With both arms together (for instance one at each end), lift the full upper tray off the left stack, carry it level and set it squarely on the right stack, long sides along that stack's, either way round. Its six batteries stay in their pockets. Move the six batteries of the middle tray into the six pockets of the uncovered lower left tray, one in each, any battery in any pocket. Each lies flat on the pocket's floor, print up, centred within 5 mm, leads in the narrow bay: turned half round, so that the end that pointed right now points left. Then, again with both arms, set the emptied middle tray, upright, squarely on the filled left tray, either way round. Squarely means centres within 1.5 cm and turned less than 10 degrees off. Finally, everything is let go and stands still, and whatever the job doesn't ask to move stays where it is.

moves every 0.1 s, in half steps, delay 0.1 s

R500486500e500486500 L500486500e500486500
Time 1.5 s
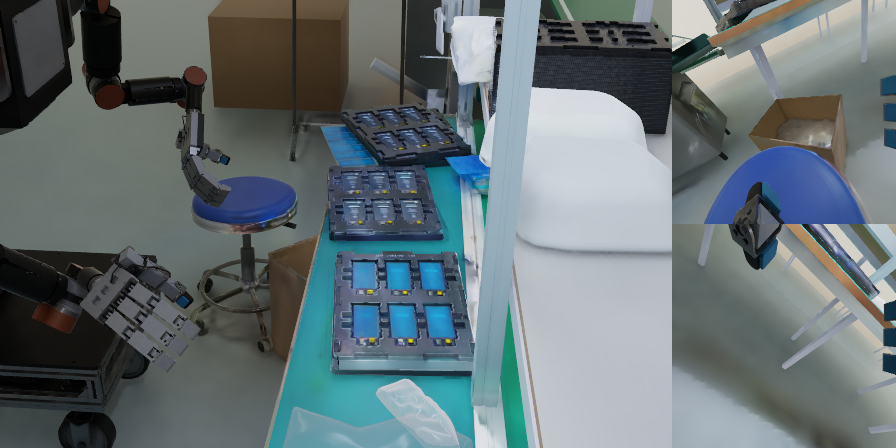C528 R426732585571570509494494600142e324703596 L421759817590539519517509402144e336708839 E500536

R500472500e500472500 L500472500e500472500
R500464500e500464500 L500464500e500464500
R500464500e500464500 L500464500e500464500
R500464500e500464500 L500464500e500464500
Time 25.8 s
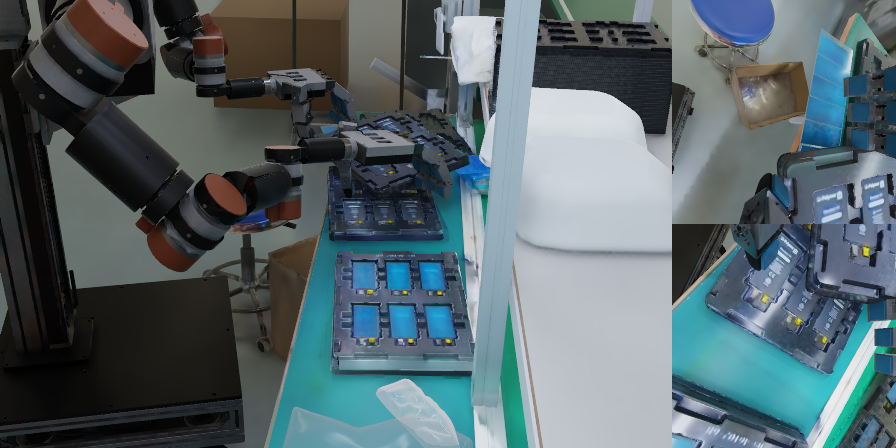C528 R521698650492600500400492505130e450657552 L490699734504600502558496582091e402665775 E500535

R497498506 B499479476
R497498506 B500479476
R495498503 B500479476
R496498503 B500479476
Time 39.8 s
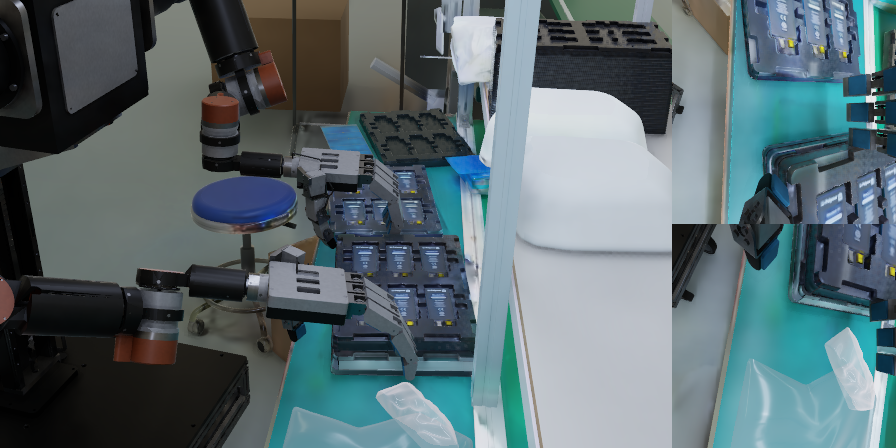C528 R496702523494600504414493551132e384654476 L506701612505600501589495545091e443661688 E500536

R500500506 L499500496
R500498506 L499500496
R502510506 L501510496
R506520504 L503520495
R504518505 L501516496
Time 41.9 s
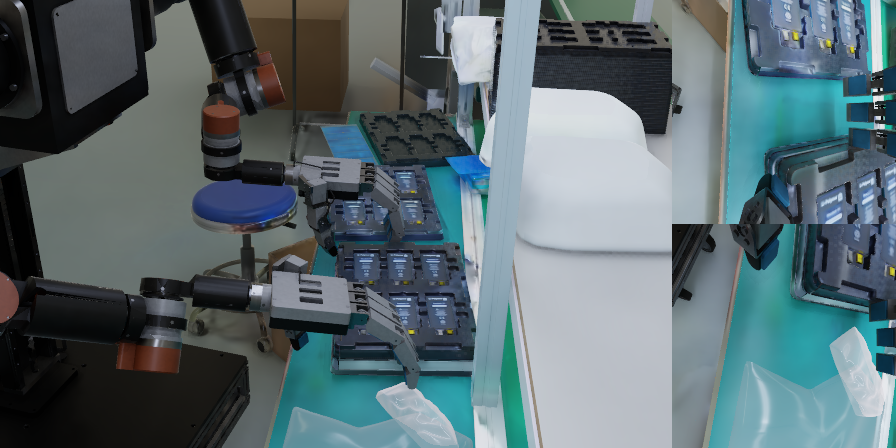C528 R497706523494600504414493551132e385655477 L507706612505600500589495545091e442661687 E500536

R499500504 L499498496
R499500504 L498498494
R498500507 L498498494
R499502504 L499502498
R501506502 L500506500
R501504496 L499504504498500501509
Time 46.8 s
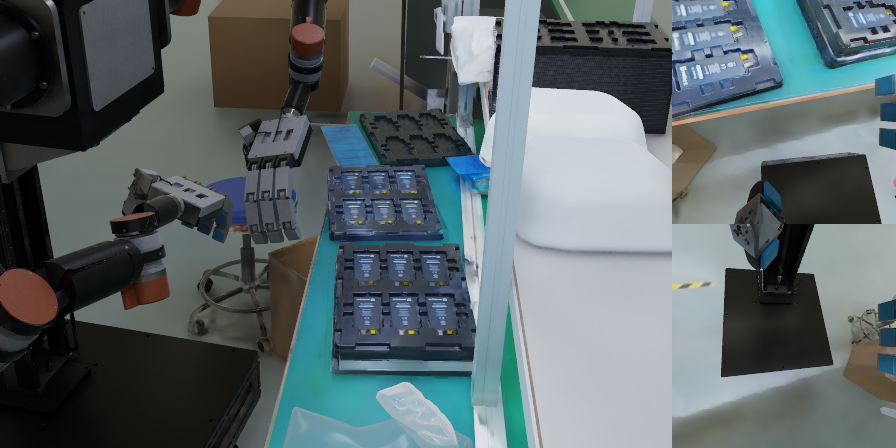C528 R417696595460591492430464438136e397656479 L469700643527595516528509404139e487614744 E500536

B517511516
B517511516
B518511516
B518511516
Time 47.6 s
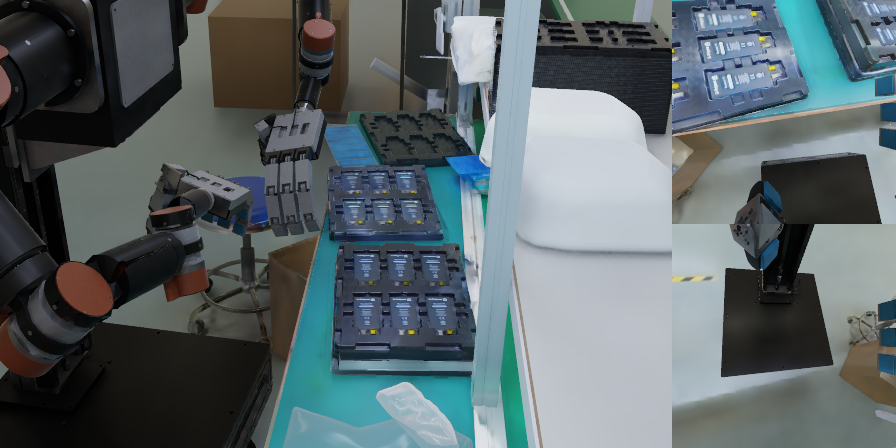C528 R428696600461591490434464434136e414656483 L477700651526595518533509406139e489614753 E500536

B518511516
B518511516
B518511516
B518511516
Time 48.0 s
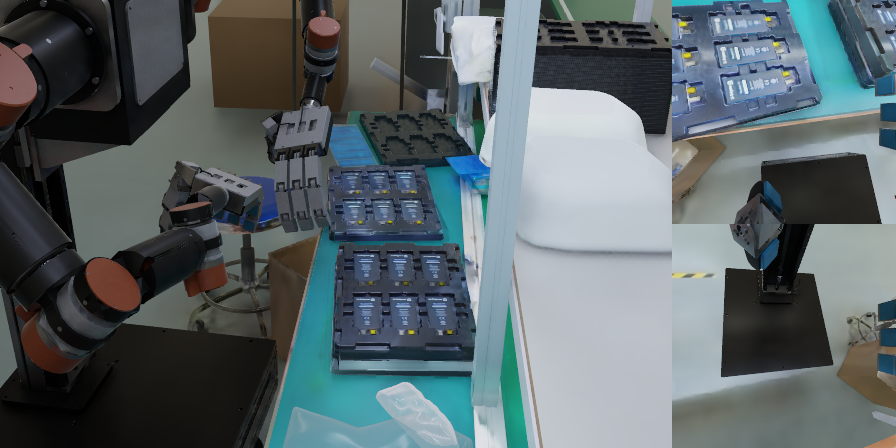C528 R433696603461591489436464432136e422656485 L481700655525595519535509407139e490614757 E500536

B518511516
B518511517
B518512517
B518512516
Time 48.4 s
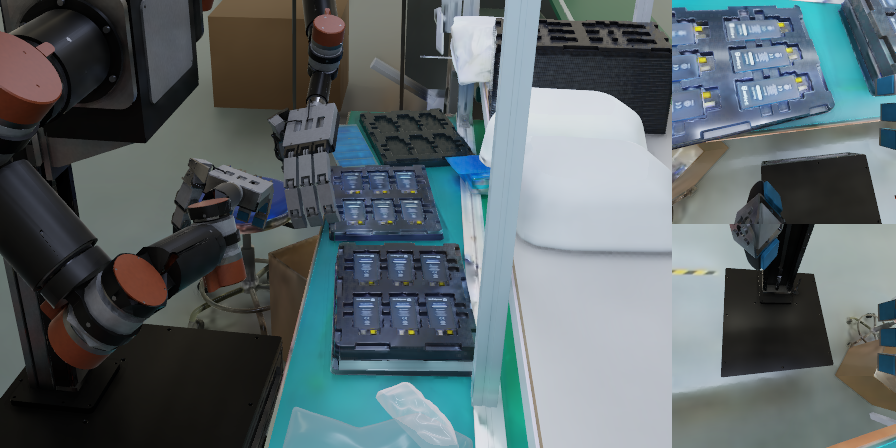C528 R438696606461591488438464430136e431656488 L484700659525595519538509408139e491614762 E500536

B518512516
B518511516
B518511516
B518511517
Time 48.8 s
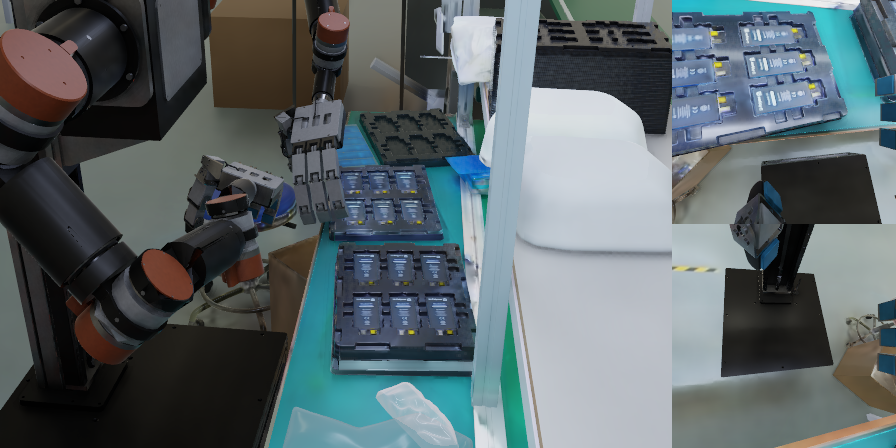C528 R443696609462591487440464429136e439656491 L488700663524595520540509409139e491614766 E500536

B517511517
B517511516
B518511516
B518511516
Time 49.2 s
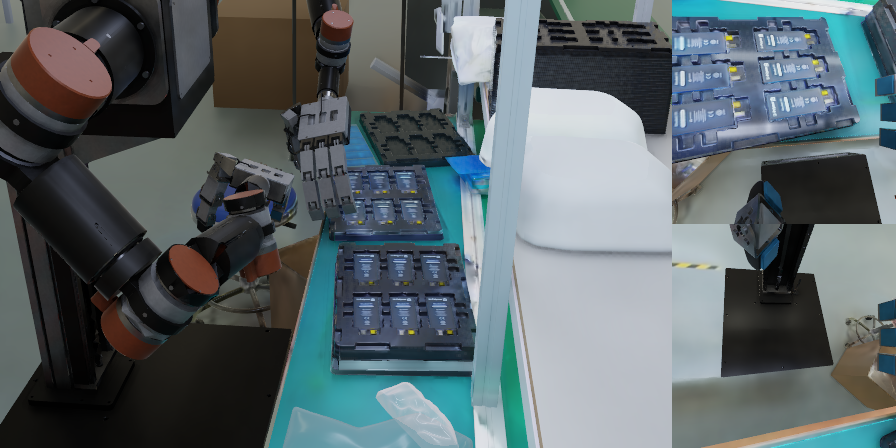C528 R448696612462591486442464427136e447656494 L491700668524595521543509410139e492614771 E500536

B518512516
B518512517
B518512517
B518511516
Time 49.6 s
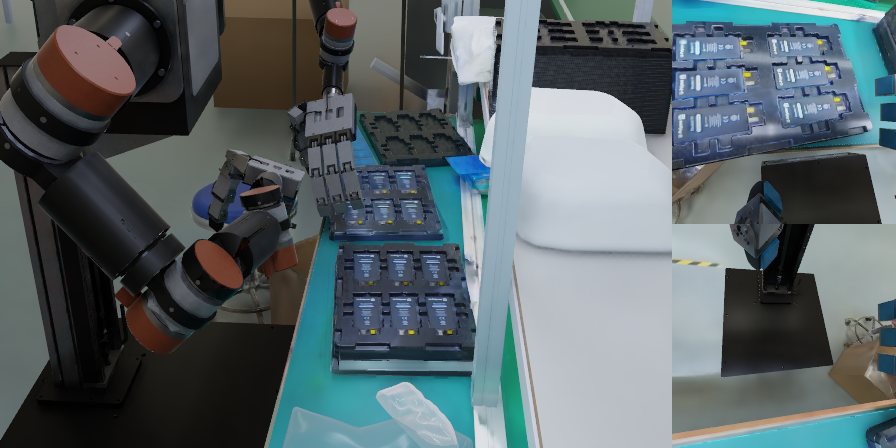C528 R453696616462591485444464426136e455656498 L494700672523595521545509411139e492614775 E500536

B518511516
B518511516
B518511516
B518511516
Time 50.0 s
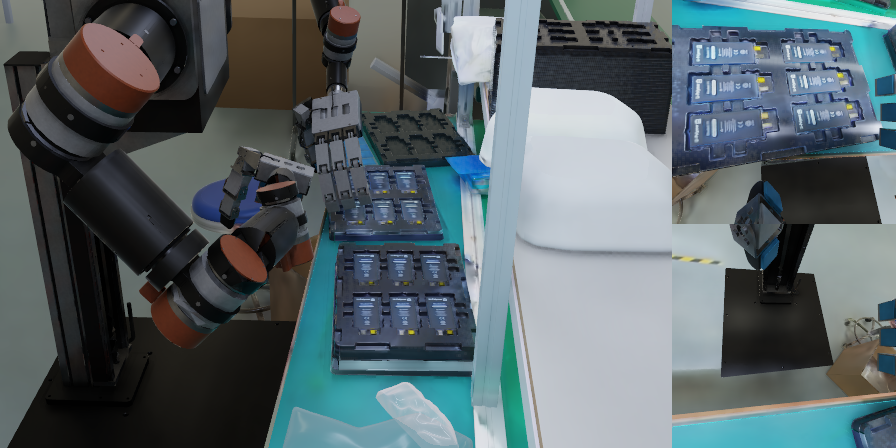C528 R457696619463591484446464424136e463656501 L498700677523595522548509413139e492614780 E500536

B518511517
B518511517
B518511517
B518511516
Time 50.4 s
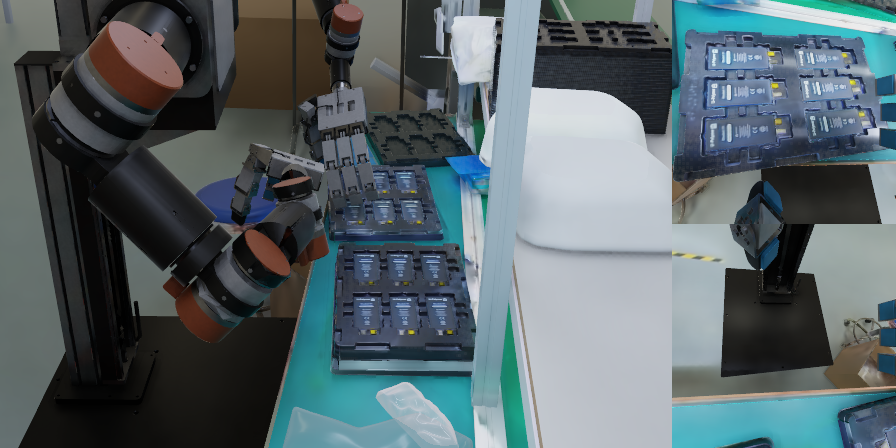C528 R462696623463591483448464423137e471656505 L501700682522595522550509414139e493614784 E500536

B518511516
B518511516
B518511516
B519511516
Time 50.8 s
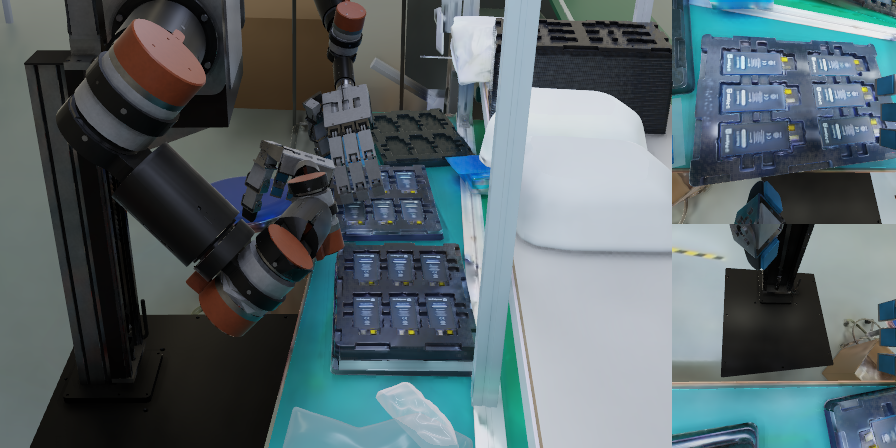C528 R466696627464591482450464421137e479656509 L503700687521595523553509415139e493614789 E500536

B519511516
B519512517
B518512517
B518512517
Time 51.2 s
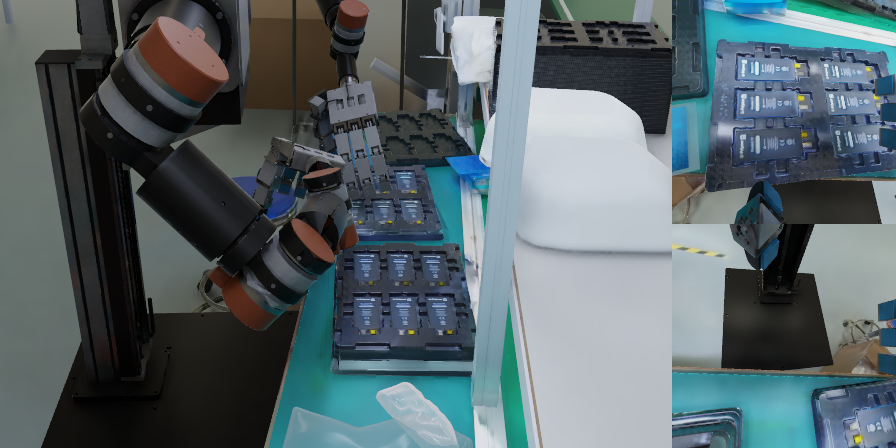C528 R471696630464591481452464420137e486656513 L506700691521595524555509417139e493614793 E500536

B518511516
B518511516
B518511516
B514508512
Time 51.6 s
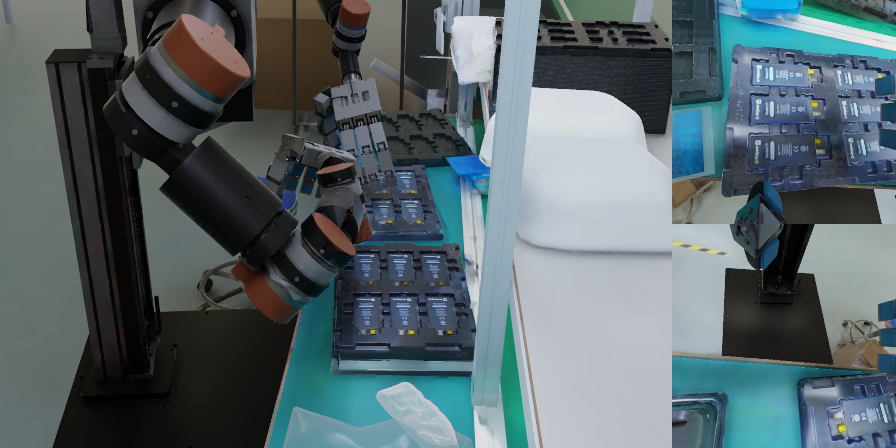C528 R475696635465591480454464418137e494656518 L509700696520595524557509418139e492614798 E500536

B510506509
B506504506
hold
hold
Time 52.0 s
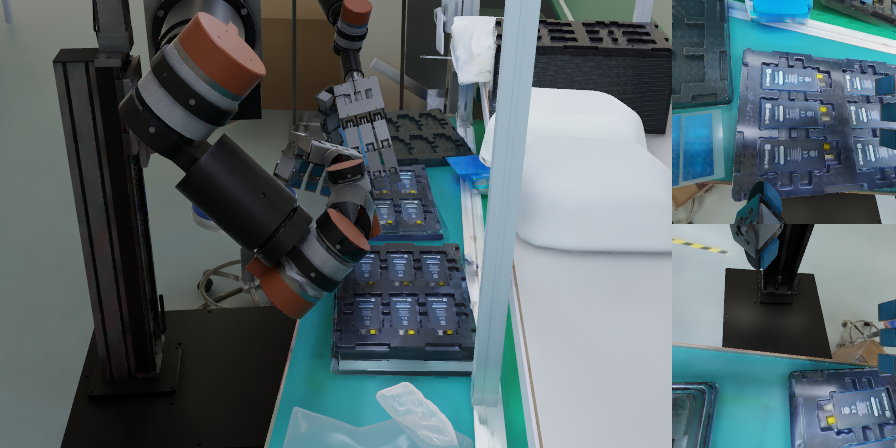C528 R478696637465591479456464418137e498656521 L510700699520595525559509419139e492614801 E500536

hold
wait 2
B505498500
B508495500
B511492500
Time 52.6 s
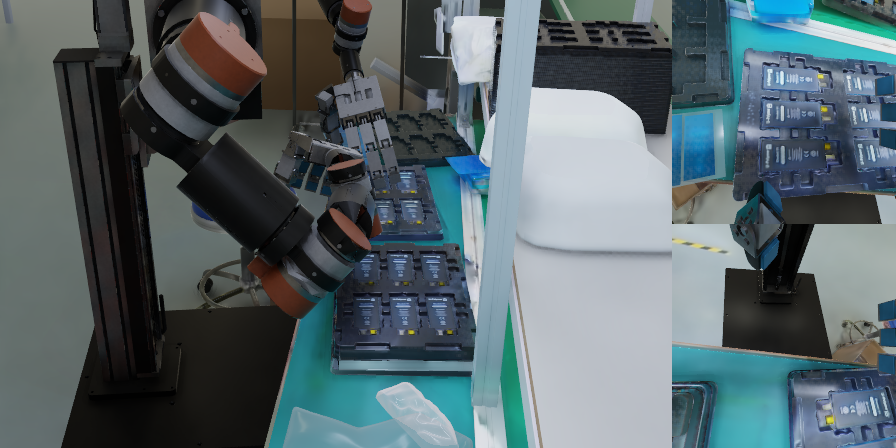C528 R478696637465591479456464418137e499656521 L510700700520595525559509420139e492614801 E500536

B514490500
B514488500
B514487500
B511490500
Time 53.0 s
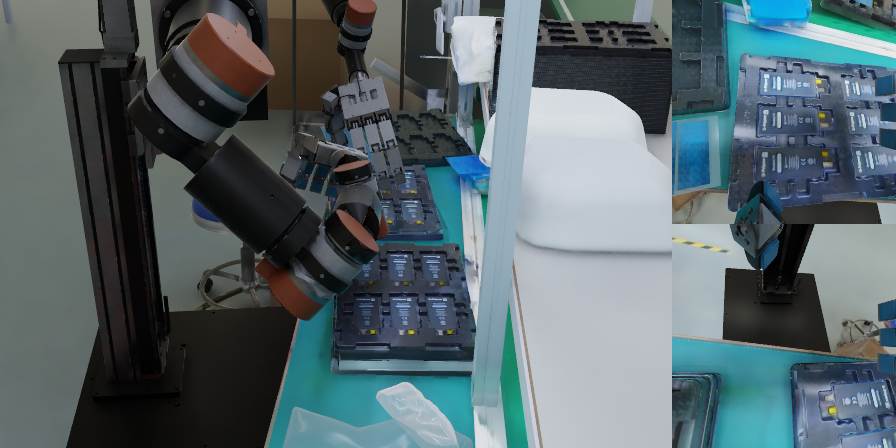C528 R481696636465591479456464418137e502656519 L513700698520595525559509420139e495614799 E500536

B507493500
B504496500
hold
hold
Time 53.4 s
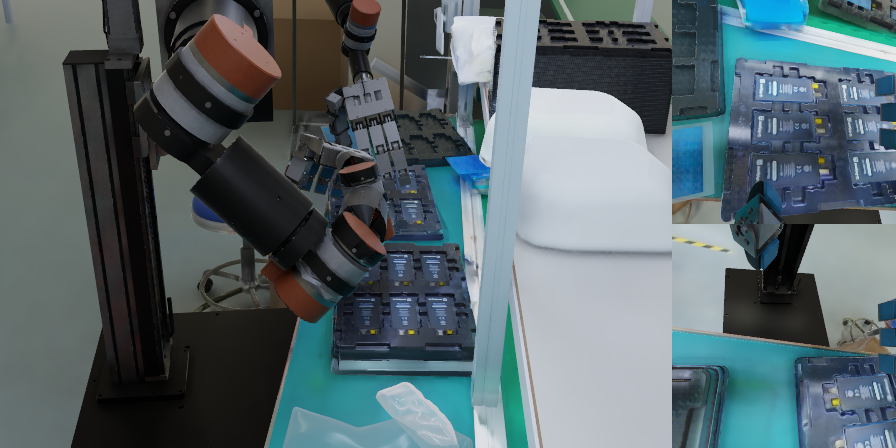C528 R483696634465591479456464418137e504656518 L515700697520595525559509420139e497614798 E500536

hold
R500502500 L500502500500502500500
R500504500 L500504500
L500504500
R500504500 L498504500
R500504500 L498504500
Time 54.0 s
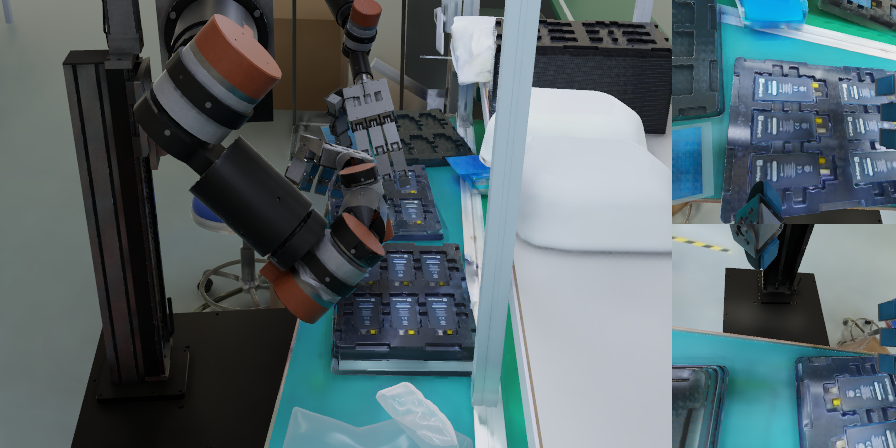C528 R483697634465591479456464418137e503657518 L515701697520595524558509419139e497614798 E500536

R500504500 L500506502
L500506502500502500500
R500504500 L498504500
L500504500
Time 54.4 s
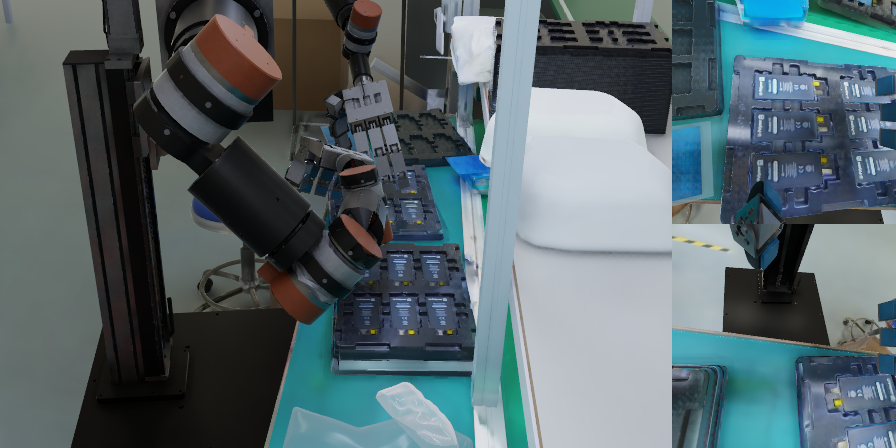C528 R483698634465591479456464418137e502657518 L515702697520595524558509419139e497615798 E500536

R500504500 L500506500
L498506500
R500504500 L498504500500502500500
R500504500502502500500 L500504500
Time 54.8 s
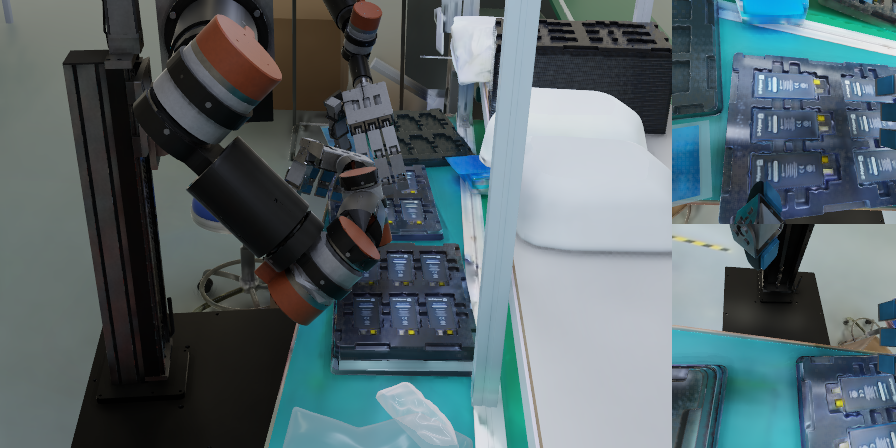C528 R483698634465591479456464418137e502658518 L515703697520595524557509419139e497616798 E500536

R500504500 L500506500
L498506500
R500504500 L498504500
L500504500500502500500
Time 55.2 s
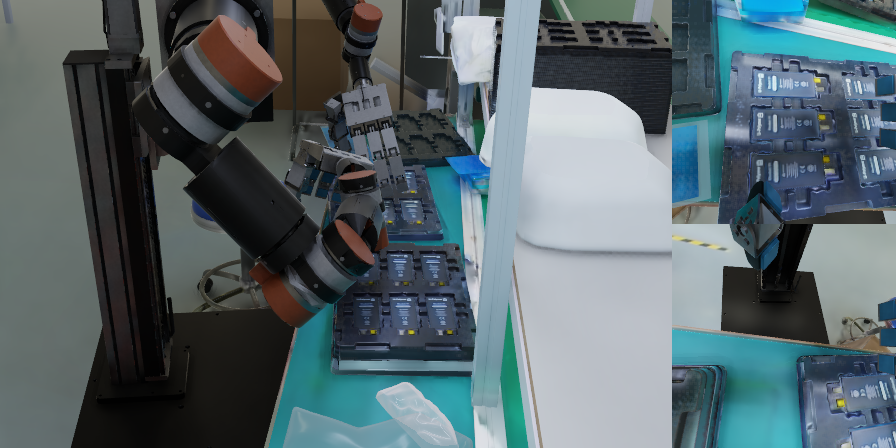C528 R483699634465592480455465418137e500659518 L515704697520595524557509418139e497617798 E500536

R500504500 L500506500
L498506500
R500504500 L498504500
R500504500 L500504500
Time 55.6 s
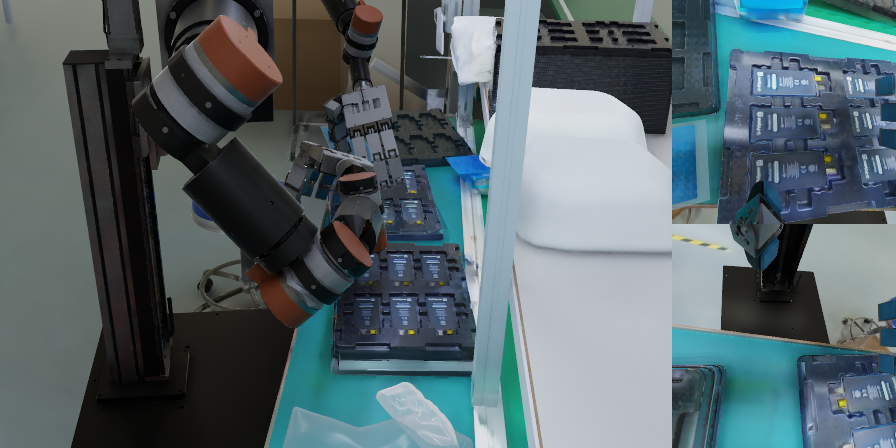C528 R483700634465592480455465418137e499660518 L515705697520595524556509418139e496618797 E500536

R500504500 L500504500
R500504500 L500506500
R500504500 L500504500e494512503
R500504500 L500504500
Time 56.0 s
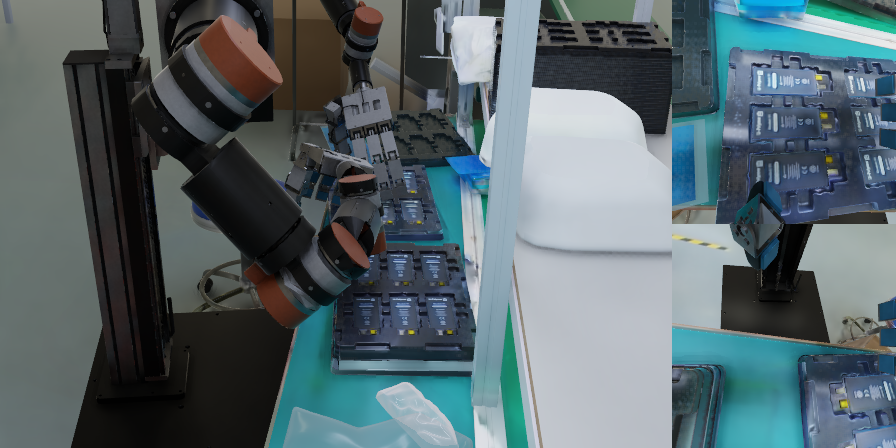C528 R483701634465592480455465418137e498661518 L515706697520595524556509418139e496619797 E500536

R500504500
R500504500 L500504500
R500504502 L500504500
R500504502 L500504500
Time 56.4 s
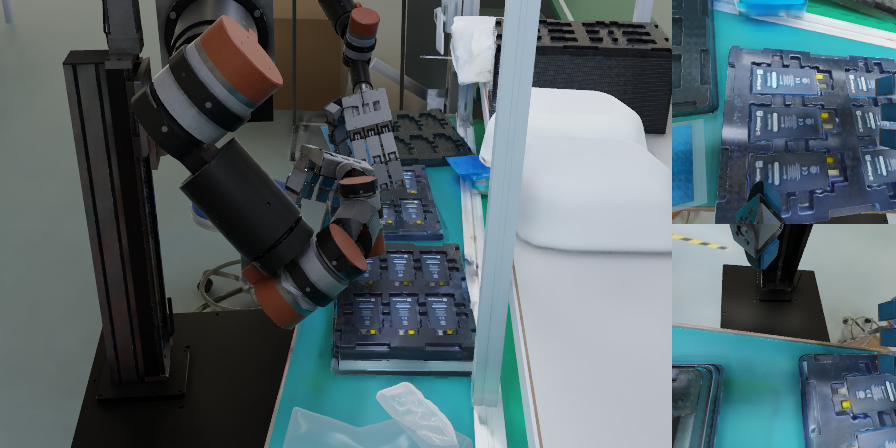C528 R483702634465592480455465418137e497661518 L515706697520595524556509418139e496620798 E500536

R500504500 L500504500
L500504500
L500500500
L500500500
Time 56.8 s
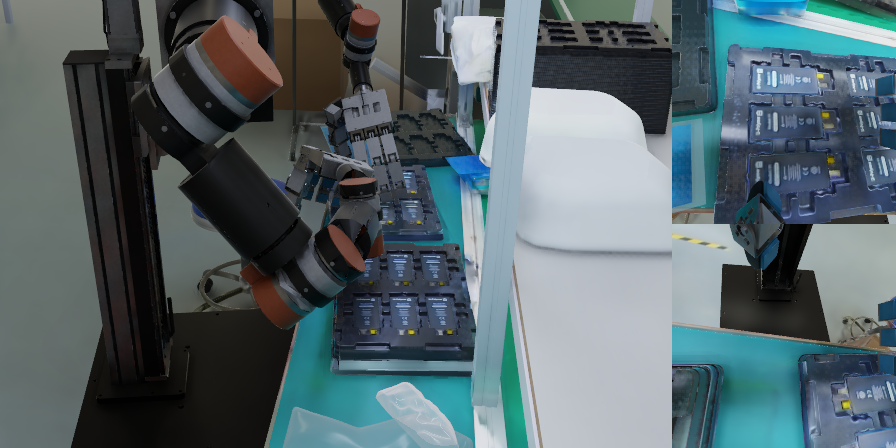C528 R483702634465592480455465418137e497662518 L515707697520595524556509418139e495621797 E500536

R500498500
R500496500
hold
R500500498
L498500500
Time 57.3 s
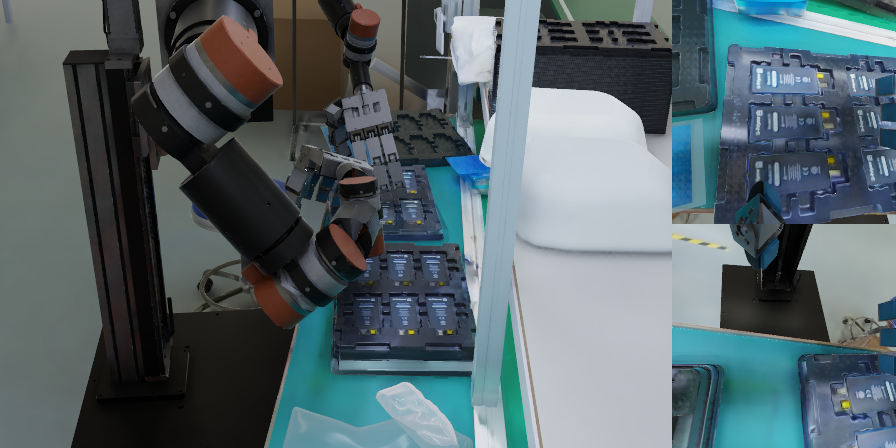C528 R483702634465592480455465418137e497661518 L515707697520595524556509418139e495621797 E500536

R500502500
R500504500 L500502500
R500504500 L500504500
R500500500 L500500500
L500500500
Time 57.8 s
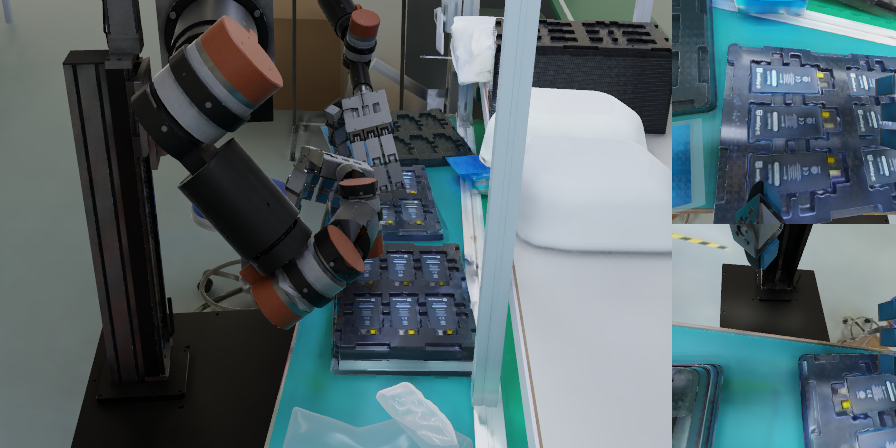C528 R483702634465592480455465418137e497662518 L515707697520595524556509418140e495621797 E500536

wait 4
L500502500
L500504500
L500504500
L500504500
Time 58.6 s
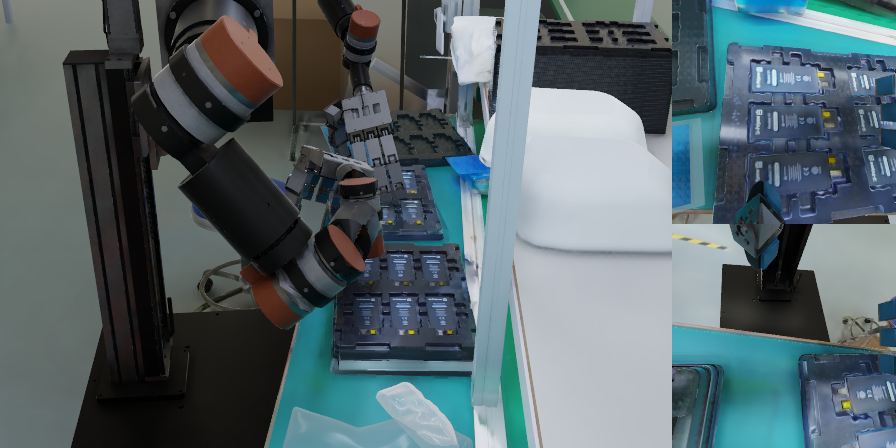C528 R483702634465592480455465418137e497662518 L515708697520595524556509418140e495621797 E500536

hold
L500504500
L500504500
L500500500
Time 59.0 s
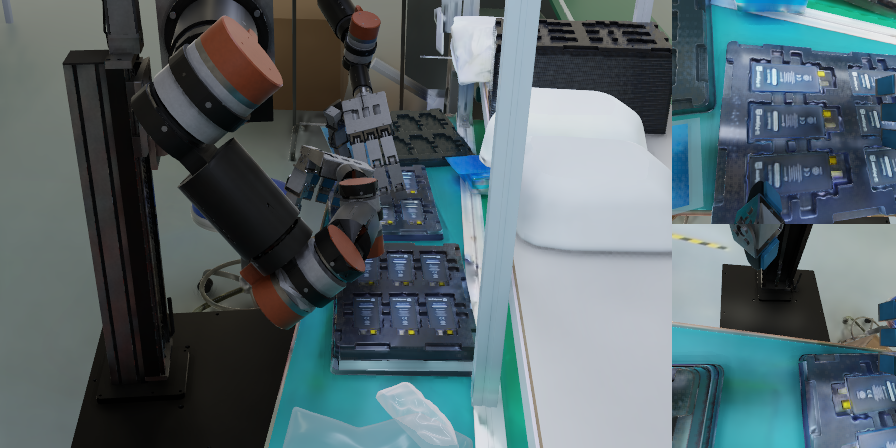C528 R483702634465592480455465418137e497662518 L515708697520595524556509418140e495622797 E500536

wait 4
R500498500
R500496500
R500494500
R500494500
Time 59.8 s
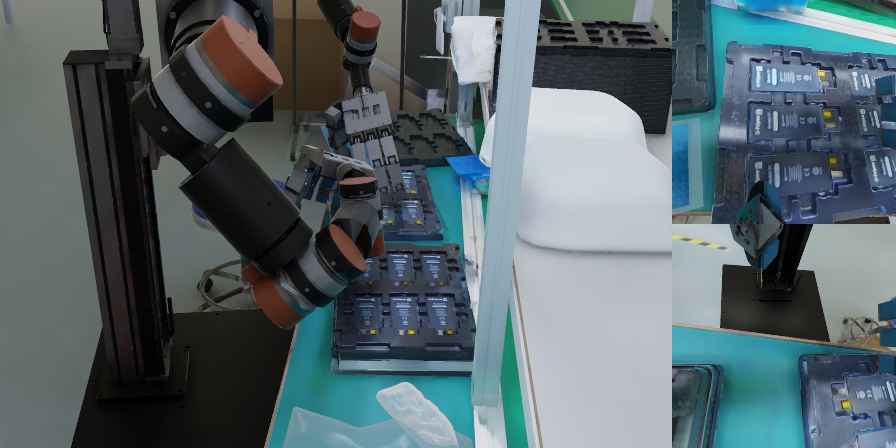C528 R483702634465591480455465418137e497661518 L515708697520595524556509418140e495622797 E500536

R500496500
R500498502
R500500504
R500500506
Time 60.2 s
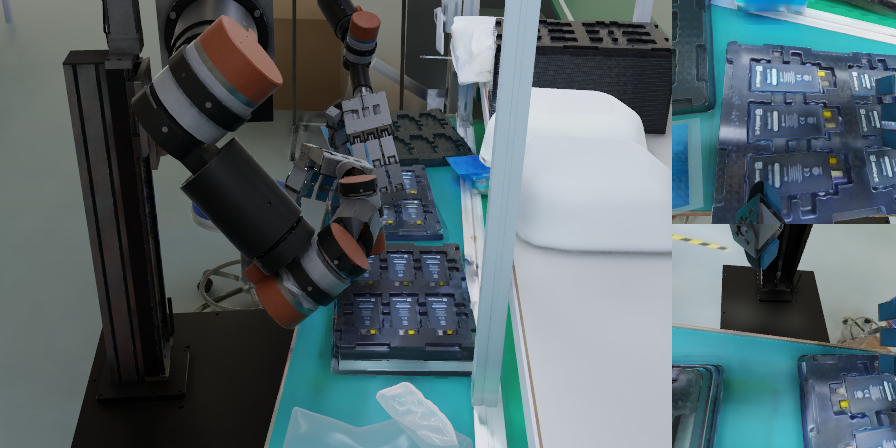C528 R483701634465592480455465418137e498661518 L515708697520595524556509418140e495622797 E500536

R498498506
R498498504
R500500504
R500502502
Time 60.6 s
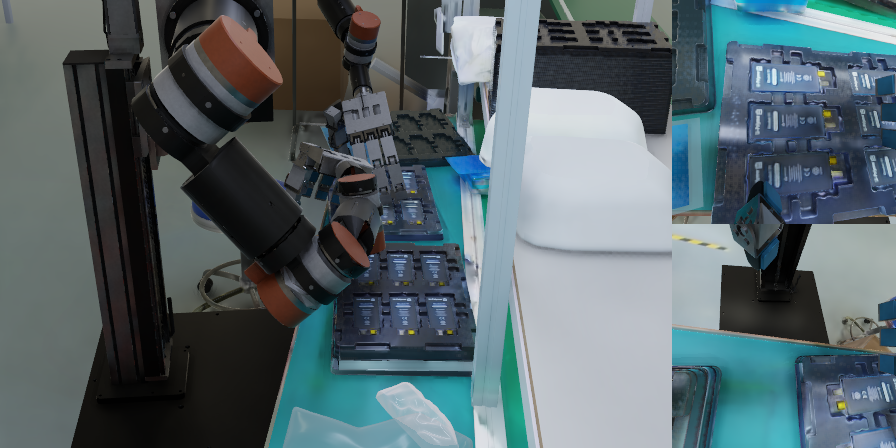C528 R483701635465592480455465418137e498661519 L515708697520595524556509418140e495622797 E500536

hold
R500502500
R500504500
hold
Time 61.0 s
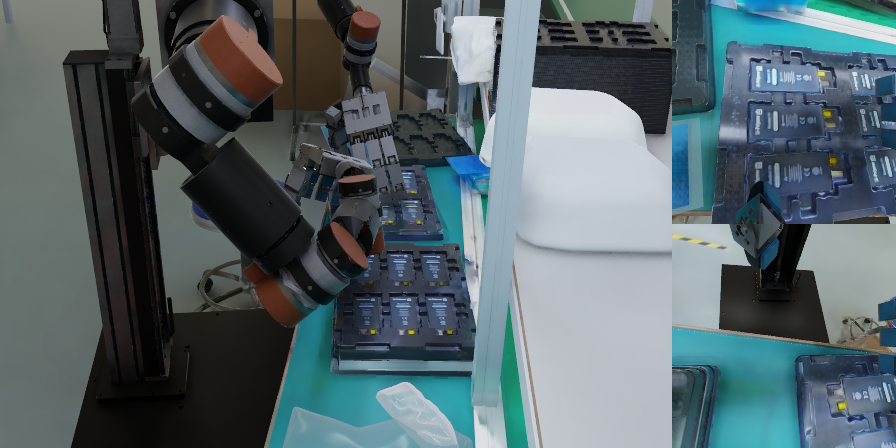C528 R483702635465592480455465418137e498661519 L515708697520595524556509418140e495622797 E500536

R500502500
R500502502
R500502502
R500504500
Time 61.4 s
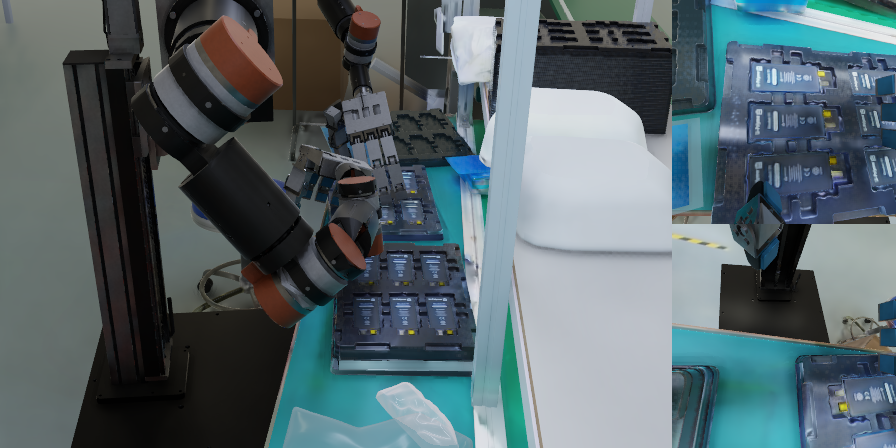C528 R483702636465592480455465418137e497662519 L515708697520595524556509418140e495622797 E500536

hold
R500502500
R500502500
R500502500
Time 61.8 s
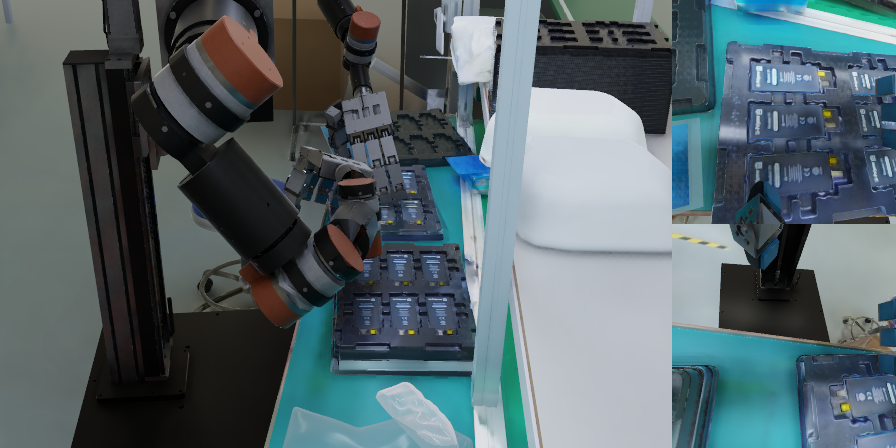C528 R483703635465592480455465418137e496662519 L515708697520595524556509418140e495622797 E500536

R500504500
hold
R500502502
R500502502
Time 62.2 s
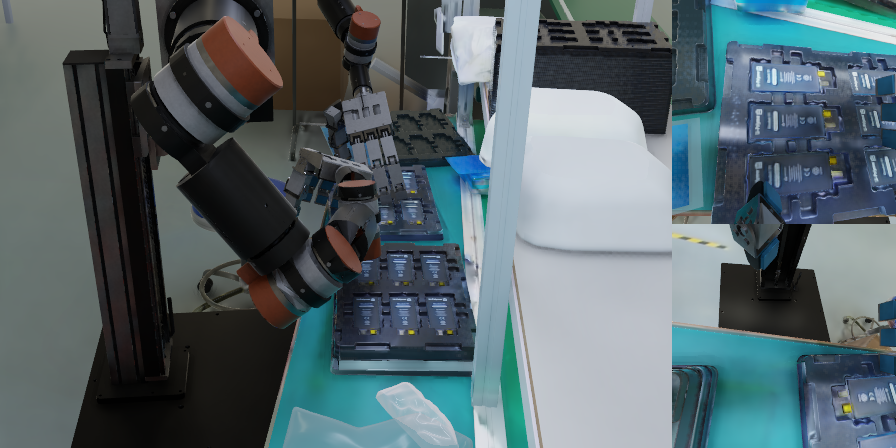C528 R483704635465592480455465418137e495663520 L515708697520595524556509418140e495622797 E500536

R500502500
R500500500
hold
R500498500
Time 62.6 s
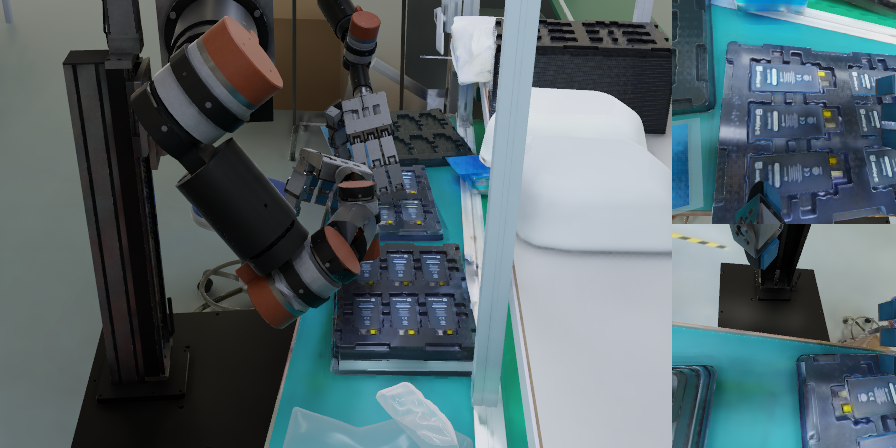C528 R483704636465592480455465418137e495663520 L515708697520595524556509418140e495622797 E500536

R500498498
hold
hold
R506500500 L496498500
R512500501 L492498499
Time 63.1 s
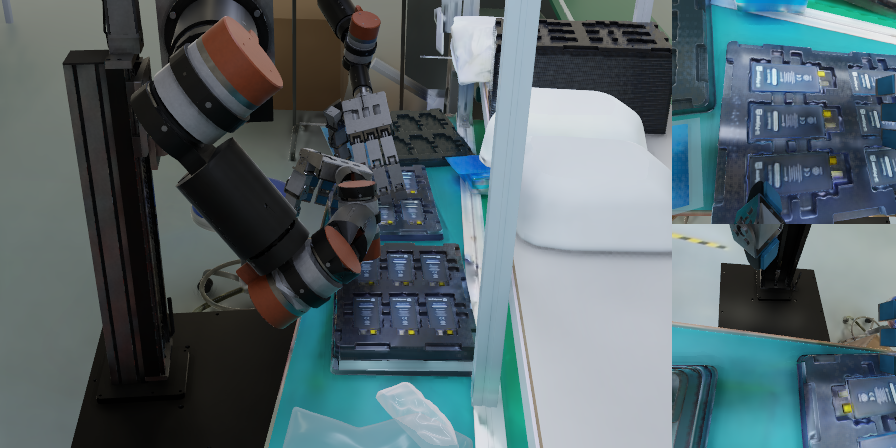C528 R483704635465591480455465418137e495663520 L515708697520595524556509418140e495622797 E500536

R512500501 L492500499
R510500501 L492500499
R508500501 L494500500
R506500500
